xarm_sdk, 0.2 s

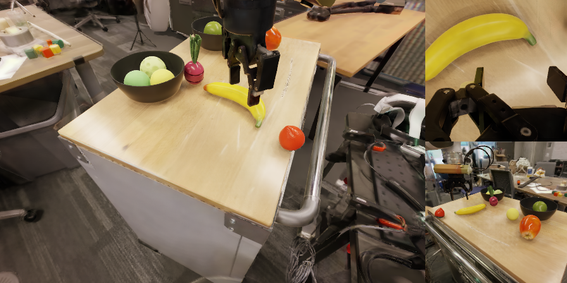R 491 111 74, -4 -2 -100, -72 70 1, 73. Camera 407 443 300, 27 -62 -73, -91 -40 0
arm.set_servo_cartesian([491.1, 111.0, 73.8, 179.3, -2.3, -134.2])
arm.set_gripper_position(712)

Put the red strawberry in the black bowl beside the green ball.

arm.set_servo_cartesian([453.6, 123.8, 75.6, 180.0, 0.1, -143.2])
arm.set_gripper_position(715)
